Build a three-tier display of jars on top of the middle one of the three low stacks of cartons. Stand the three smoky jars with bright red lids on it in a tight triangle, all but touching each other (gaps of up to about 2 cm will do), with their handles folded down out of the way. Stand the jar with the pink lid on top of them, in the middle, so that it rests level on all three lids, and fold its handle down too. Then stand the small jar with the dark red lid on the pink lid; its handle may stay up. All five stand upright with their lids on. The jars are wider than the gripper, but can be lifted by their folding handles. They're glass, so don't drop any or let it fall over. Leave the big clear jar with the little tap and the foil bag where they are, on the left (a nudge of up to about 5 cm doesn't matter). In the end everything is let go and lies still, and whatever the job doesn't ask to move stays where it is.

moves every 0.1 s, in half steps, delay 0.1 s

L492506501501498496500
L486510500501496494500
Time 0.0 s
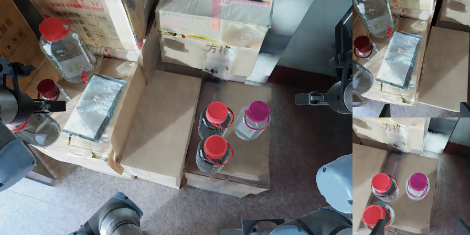C564 R596641336500588547600499501088 L411639332501588547600500500088

L464526501502492486495
L443540502501488478495
L411560504503480464489
L386578504504474454489
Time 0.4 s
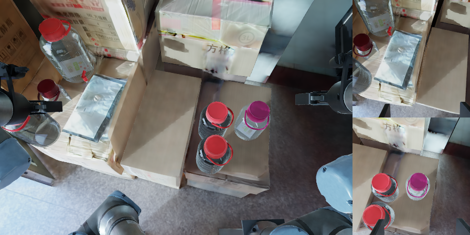C564 R596641336500588547600499501088 L407642332503588548600495503087

L358596504506468442484
L338610506507462434487
L322618505508460430482
L314624504508458426485
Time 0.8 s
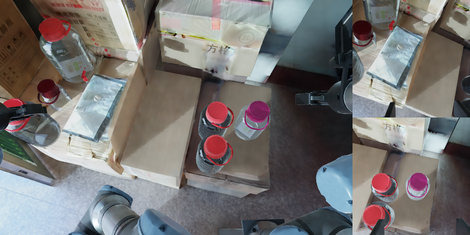C564 R596641336500588547600499501088 L392653333517585551595473514075

L310626504509456424481
L308628503509456424485
L308628503509456424480
L305626505509456424485
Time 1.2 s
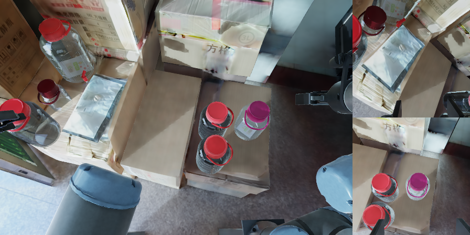C564 R596641336500588547600499501088 L369668334532575557578445529060

L305628505507456424481
L305628505507456422485
L314624504506458426482
L322618503506460430487
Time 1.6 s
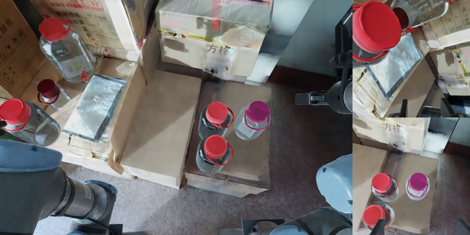C564 R596641336500588547600499501088 L346683335543561566551423539045

L344604504506464440486
L364590503505470448490
L397570502504476460491
L423552501502482470495
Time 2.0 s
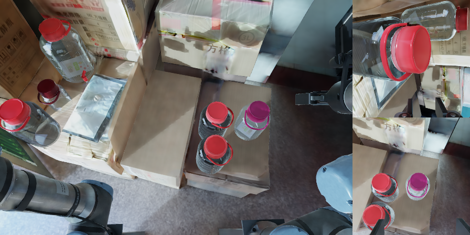C564 R596641336500588547600499501088 L327695336546548575523412542032

L451534501503488480500
L470520500502494488500
L484510500501496494500
L490504501
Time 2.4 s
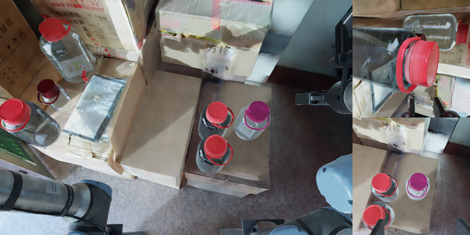C564 R596641336500588547600499501088 L320700336546543578511410542028

L494502499
hold
hold
hold
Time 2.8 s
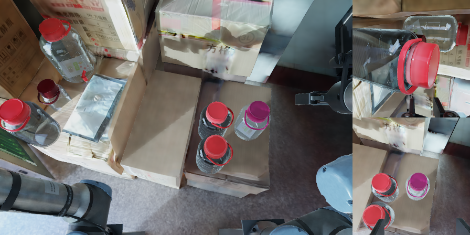C564 R596641336500588547600499501088 L319701336546542578510410542028

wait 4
L503514508500504500500
L504528515
L507552525500510500500
L509572536500514500500
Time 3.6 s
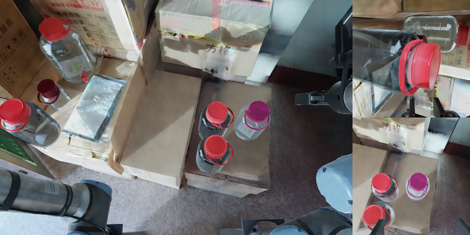C564 R596641336500588547600499501088 L319702336547542578511410542028

L512582542500516500500
L513588548500516500500
L515572549500512500500
L516554547500508500500
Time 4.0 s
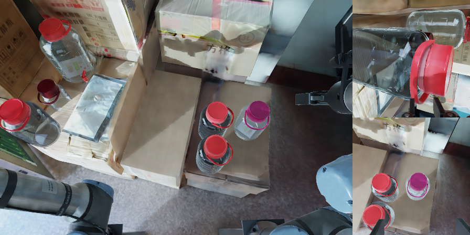C564 R596641336500588547600499501088 L320711341551542575513410542028

L516536543
L515524538
L512516532
L513512526
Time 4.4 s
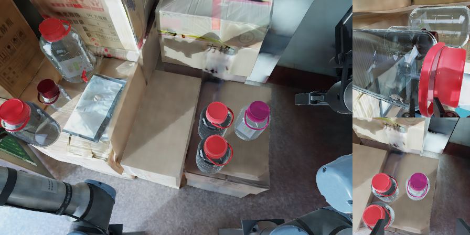C564 R596641336500588547600499501088 L321716346553542574514410541028

L509506521
L510500518
L508492515
L508486513
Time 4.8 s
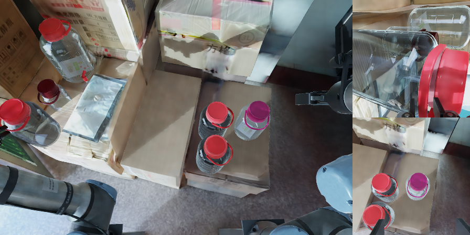C564 R596641336500588547600499501088 L322717349553542574514410541028

L507478511
L505470507
L503460506
L503452506
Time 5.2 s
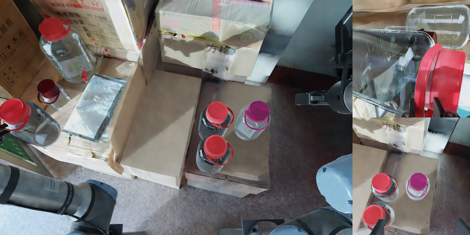C564 R596641336500588547600499501088 L323715350553542574514410541028

L505444509498500502500
L506440513
L507440519491498505500
L509440523487498506500
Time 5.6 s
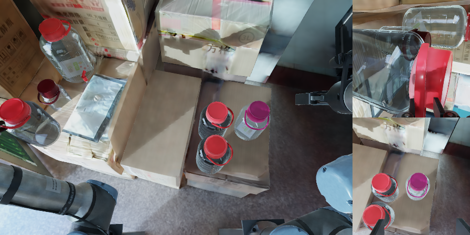C564 R596641336500588547600499501088 L323709351553543573514410542028

L511446526478494513500
L510450528473488518500
L508462529468476530500
L510472532466466540500
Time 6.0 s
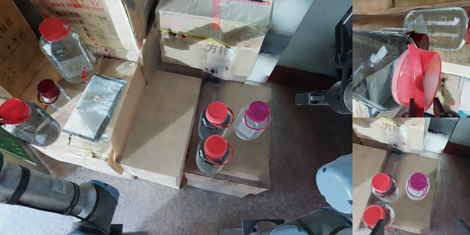C564 R596641336500588547600499501088 L324703354549551571517415549028

L508480531457464547500
L510482532450466552500
L510484532444472551500
L508486531440476550500
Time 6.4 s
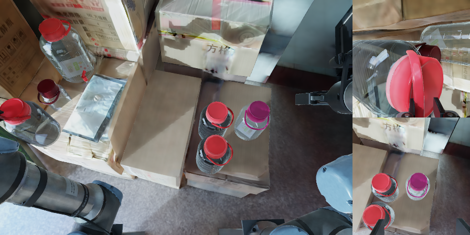C564 R596641336500588547600499501088 L325701357530570565524428566028

L508488531438480550500
L506488531438482550500
L504488529438486552500
L504490529438488552500
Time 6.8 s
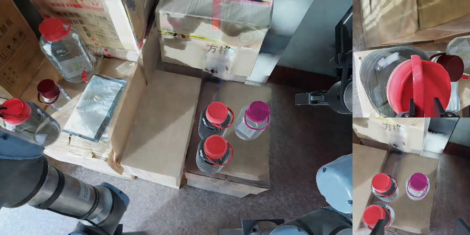C564 R596641336500588547600499501088 L326700361509588546529454584028

L504490527440492552500
L504492527442494551500
L505496523451494544500
L505496519459496537500
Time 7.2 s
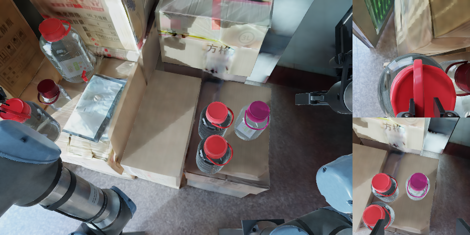C564 R596641336500588547600499501088 L327700364488597522533483593028

L504498513472498524472
L503500508484498514472
L501502504493500505472
hold
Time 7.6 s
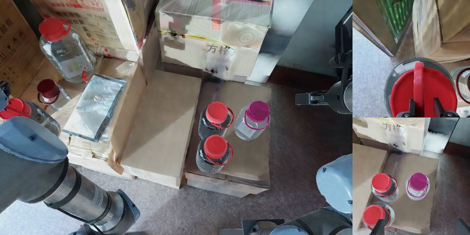C564 R596641336500588547600499501088 L327699366476597509533499595024

L502502500500500500480
L502502500500500500487
L502502500500500500487
L502502500500500500487
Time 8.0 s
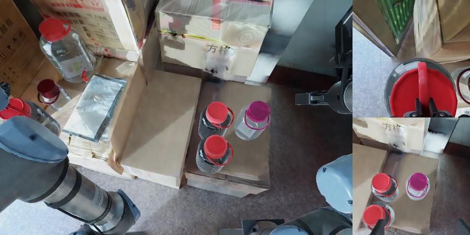C564 R596641336500588547600499501088 L327699366475597509532500595013

L502496500
L502488500
L507470495
L512452490
L521428481
L528404476502504502490
L543394464502506502490
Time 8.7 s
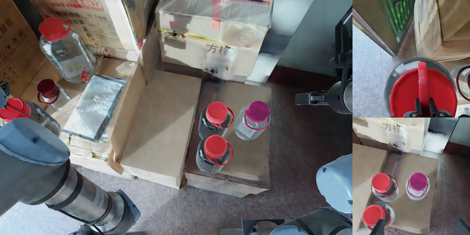C564 R596641336500588547600499501088 L329696365476597508533500595013

L557388453500510502490
L579382438500514502490
L597382427500516500490
L621382418500518500490
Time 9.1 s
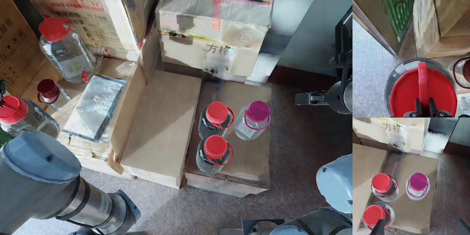C564 R596641336500588547600499501088 L335684360476597509536500593013

L636384412502520500490
L656390411502520500490
L668396412502520500490
L683408421500520502490
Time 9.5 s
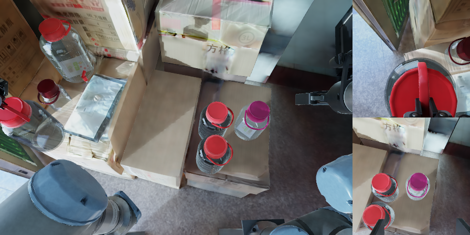C564 R596641336500588547600499501088 L351670350477597511543500590013

L692418428500520502490
L700436445500520502490
L702448458500520502490
L703468476500520500490
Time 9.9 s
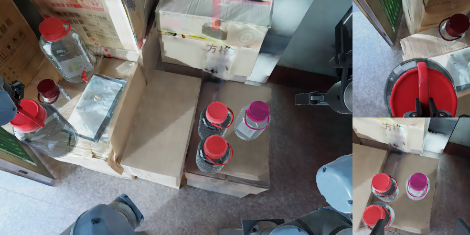C564 R596641336500588547600499501088 L374661341478597513550500586013

L701484492500520500490
L695510509502520500490
L689530520502522500490
L679558533502522500490
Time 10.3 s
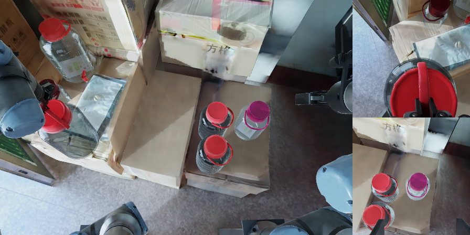C564 R596641336500588547600499501088 L398659340480597514558500582013

L672580544502522502490
L659604550502522502490
L648622555500522502490
L635638557500520500490
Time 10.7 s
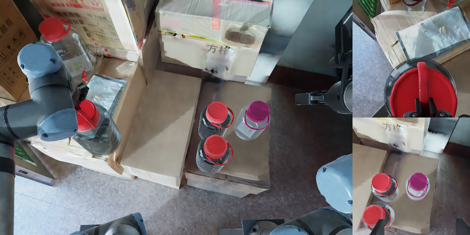C564 R596641336500588547600499501088 L419668345481597516565500576013

L625650560500520500490
L612660562500520500490
L604668565502520500490
L591672569502520500490
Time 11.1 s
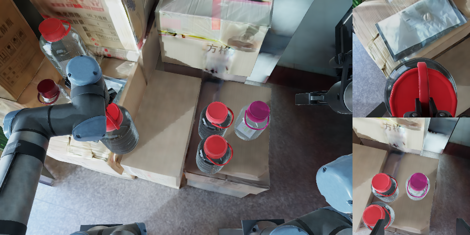C564 R596641336500588547600499501088 L434686353482597518571500570013

L583674572502518500490
L572674577502518500490
L565674582500518502490
L555664584500516502490
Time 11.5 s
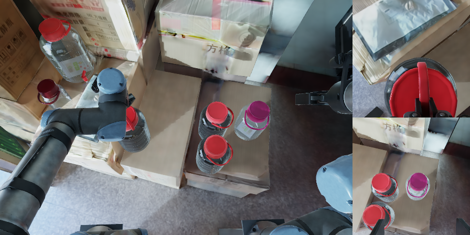C564 R596641336500588547600499501088 L444707361484597519576500564013

L548652590500516502490
L536626590500512500490
L527600593502510500490
L520572586502506500490
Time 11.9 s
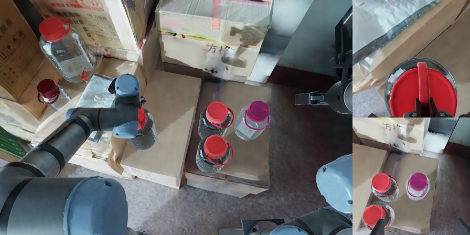C564 R596641336500588547600499501088 L450726371485597520580501559013

L515552579
L508538570
L503530563
L501526551
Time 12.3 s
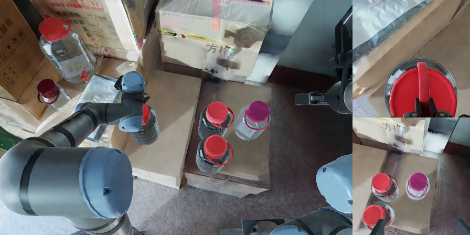C564 R596641336500588547600499501088 L452734380485597520582500558013

L498524540
L498522530
L497520522
L498512516
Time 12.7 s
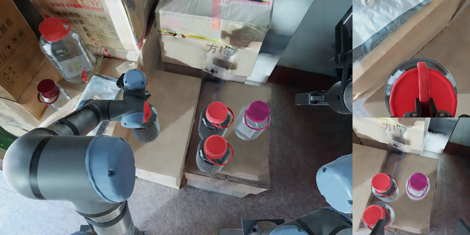C564 R596641336500588547600499501088 L453738385485597520582500558013

L499506510
L497500508
L497498506
L497498506
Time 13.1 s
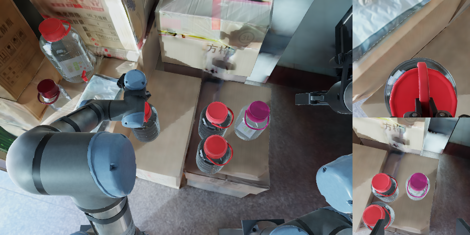C564 R596641336500588547600499501088 L453739386485597520582500558013

L497498504
L497498504
L497498504
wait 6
L502498498500500500514
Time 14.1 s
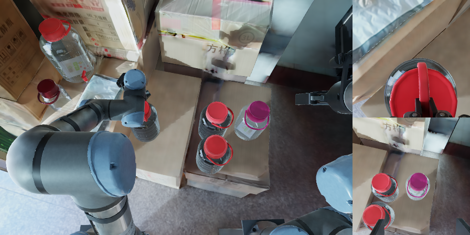C564 R596641336500588547600499501088 L452739387485597521582500558013

L502498498500500500510
L502498498500500500510
L502498498500500500510
L500498500500500500509
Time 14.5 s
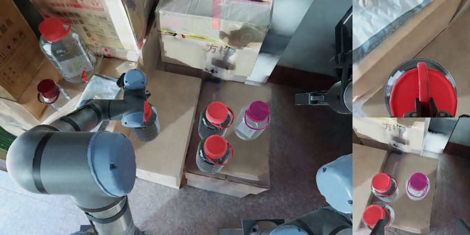C564 R596641336500588547600499501088 L452739387485597521582500558020

hold
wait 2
L495502495505500493500
L491502491510500485500
L482504483518500472500
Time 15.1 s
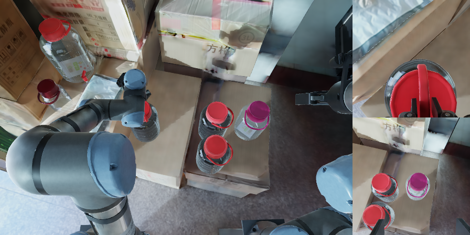C564 R596641336500588547600499501088 L452738386486597521582499558023

L477504479525500463500
L469504474535500452500
L464502469540500443500
L462504468545500438500
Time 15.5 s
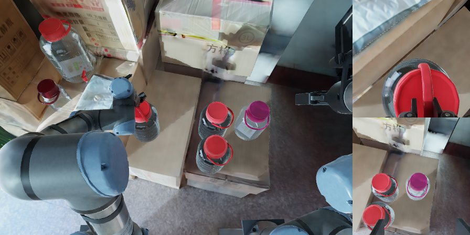C564 R596641336500588547600499501088 L450739384499595530580482557023

L462504470547500436500
L464508471545500438500
L464512471545500442500
L466522471535500450500
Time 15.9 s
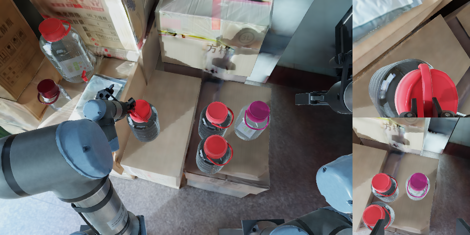C564 R596641336500588547600499501088 L445740381523585547571452551023

L467528473530500460500
L469534475520500474500
L473536476510500487500
L475538478505500495500
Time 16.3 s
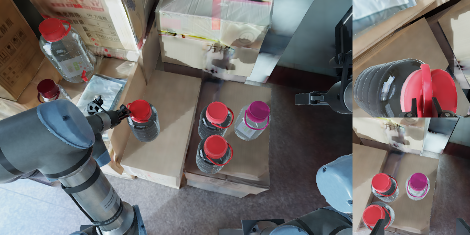C564 R596641336500588547600499501088 L441743378537573558561434544023

L476540481
L480544483
L484548486
L489552490
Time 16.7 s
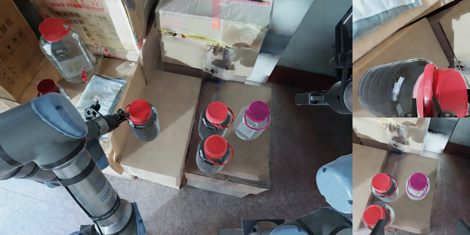C564 R596641336500588547600499501088 L438747376538571559560433543023

L493554493
L497552495
L500548498
L500534500
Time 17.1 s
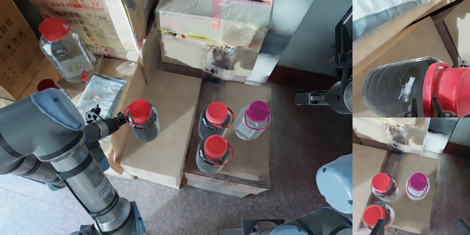C564 R596641336500588547600499501088 L437753375538571559560433543023

L502522500
L502514500
L502508498
L502504498
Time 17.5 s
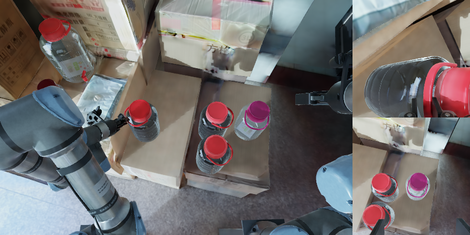C564 R596641336500588547600499501088 L437756375538571559560433543023

hold
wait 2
R498508500498500502500 L497494495
R496516497497500504500 L493486493
R489538494492502511500 L482462487
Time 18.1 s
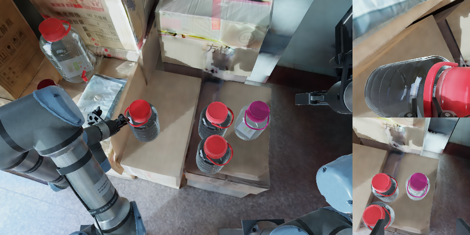C564 R596641336500588547600499501088 L437757375538571559560433543023

R483560490488502516500 L470438484
R476590486480502526491 L439420487503512519500
R468616481475504533491 L412410492509522534500
R459648476468504542484 L382418506514538557500
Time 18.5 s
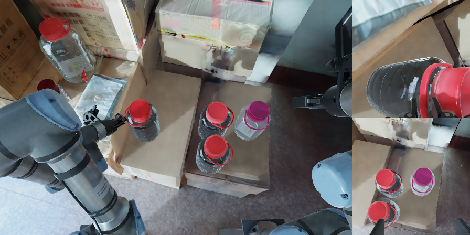C564 R594647335495590542600506500088 L434751373538572558562434542023

R454670471463506549484 L360430517520550575500
R448688468458506555485 L347440527524558588500
R444698466455506558486 L338448532525564594500
R442702466455506560485 L334454533527566599500
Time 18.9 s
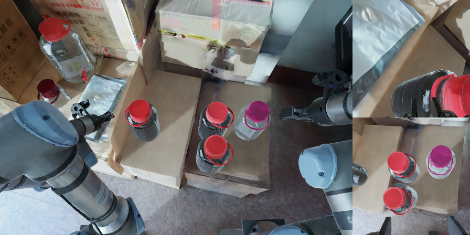C564 R589667332478593529597524496072 L419743375528577558584451524023

R442704464455508560486 L332456533526566601500
R442704464455508562485 L330458531526568601504
R442704464455508562486 L330458529528568603500
R442704464455508562485 L329462523528568603505
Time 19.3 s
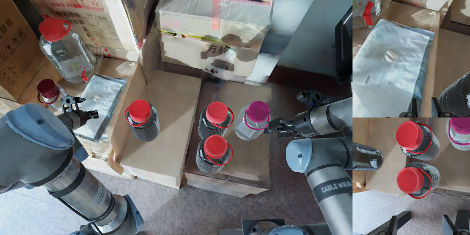C564 R582691328456589512588546486058 L399738379512578561599489494023

R442704464455508560487 L330466517528568603505
R443702462455508560485 L333470511526566601500
R445702462455508560486 L334474505527566599500
R446690464458508557487 L351480497524558590500
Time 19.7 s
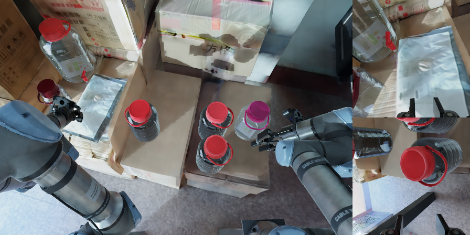C564 R575716324435576498573563474045 L379734381499573569589532468027

R450678467460506553488 L366484491521552580500
R458652470465506546491 L394490489517540563500
R465630475470504538492 L421492489511530548500
R474598480478504529500 L449494493508520531500
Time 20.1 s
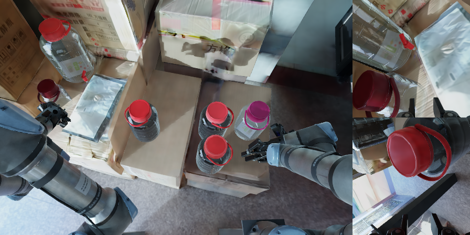C564 R569738320420558489558572460032 L363732381492564576564562455028

R482572487485504522500 L468496496505512519500
R487546492490502515500 L482496498503506510500
R492526497495502509500 L490498499
R496514499 L494498499
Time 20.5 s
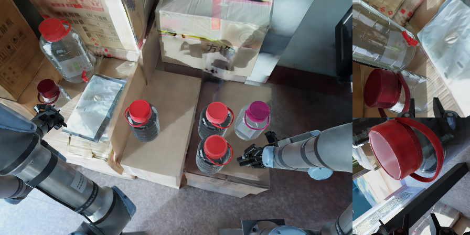C564 R566748318414549486549574454029 L358732380491561578555569453028

R498506500 L496498499
L496498499
hold
hold
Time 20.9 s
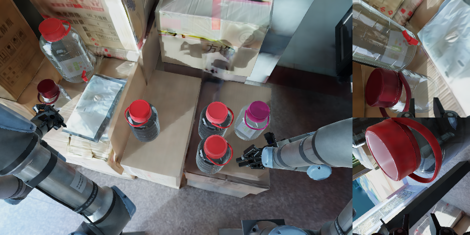C564 R566749318413547485548574453029 L358732380490561579554570452028

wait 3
R497516506
R493530509
R488556516500498500500
R483576522
